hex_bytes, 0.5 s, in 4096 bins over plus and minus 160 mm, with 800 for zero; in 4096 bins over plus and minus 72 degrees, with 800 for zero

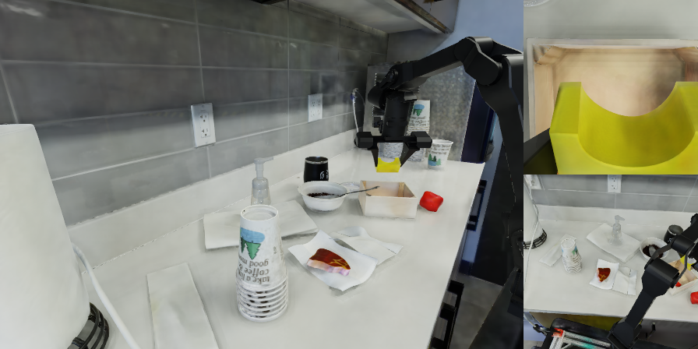R 359 229 769, 5 98 21, 98 -1 -19, 60. Camera 367, -1 31 95, 100 4 0

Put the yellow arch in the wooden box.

8707F4A5980B66B810556
